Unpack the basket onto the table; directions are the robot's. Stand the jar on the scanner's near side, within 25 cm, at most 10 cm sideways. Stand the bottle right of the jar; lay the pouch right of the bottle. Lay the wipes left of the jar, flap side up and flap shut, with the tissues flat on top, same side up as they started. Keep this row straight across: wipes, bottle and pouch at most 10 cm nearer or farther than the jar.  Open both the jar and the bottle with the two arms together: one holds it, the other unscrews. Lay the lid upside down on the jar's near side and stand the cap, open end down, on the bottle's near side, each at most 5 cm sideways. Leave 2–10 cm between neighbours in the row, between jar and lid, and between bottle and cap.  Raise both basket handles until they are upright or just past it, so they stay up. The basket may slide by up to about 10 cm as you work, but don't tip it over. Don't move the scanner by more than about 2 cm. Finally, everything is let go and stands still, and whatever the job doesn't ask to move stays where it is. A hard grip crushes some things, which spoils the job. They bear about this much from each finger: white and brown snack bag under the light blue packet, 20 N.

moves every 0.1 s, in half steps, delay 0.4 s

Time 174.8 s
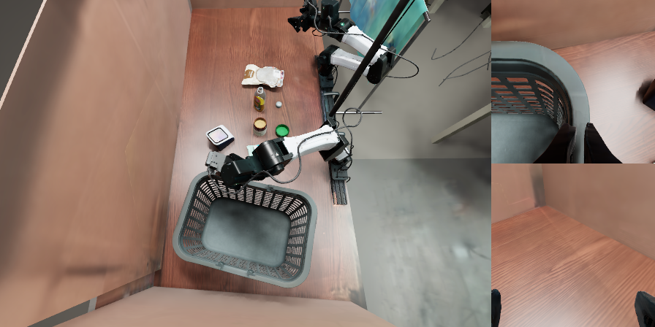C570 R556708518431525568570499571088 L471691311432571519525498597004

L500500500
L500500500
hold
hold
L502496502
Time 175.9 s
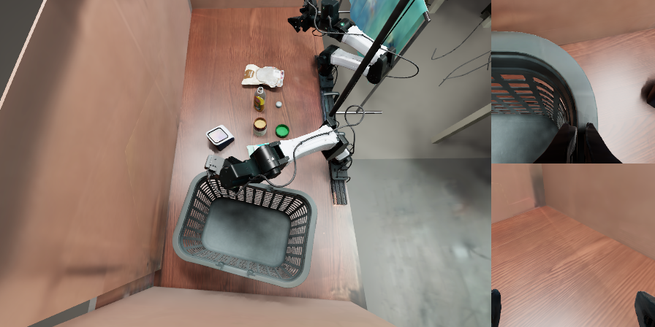C570 R556708518431525568570499571088 L471694311432571519525498597021

L512484508
L510486508
L512488508
L510484508
L510480508
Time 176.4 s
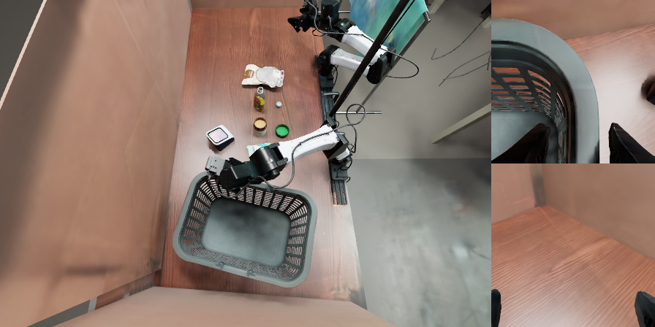C570 R556708518431525568570499571088 L471697311433572519525497597035

L510476506
L510476506
L510476506
L508480506
L506490506
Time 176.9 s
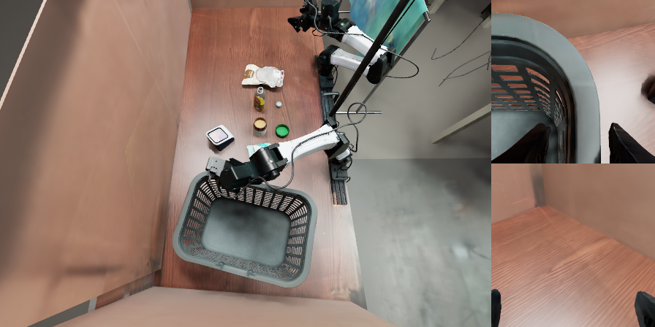C570 R556708518431525568570499571088 L471699311433572520525497597035

L502500504
L500506500
L498506500
L498504500
L498504500
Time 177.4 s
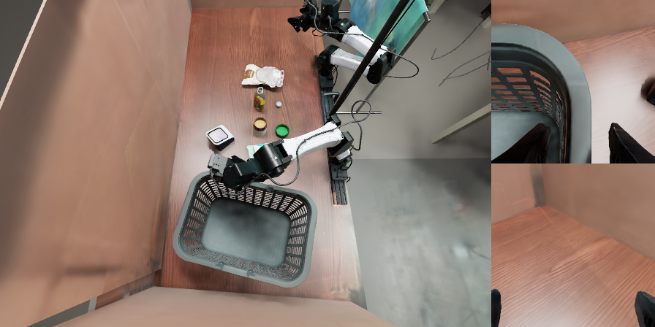C570 R556708518431525568570499571088 L473695311432571518524499597035

L498504500
L498504500
L498504500
L500504500
hold
L498504500
L500504500
hold
L500504500
hold
L500504500
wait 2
L500504500500500498495
L498502500500500498495
L498502498500500500493
L498500498500500500493
L498502500500500500493
L498500500500500500493
L498500500500500500493
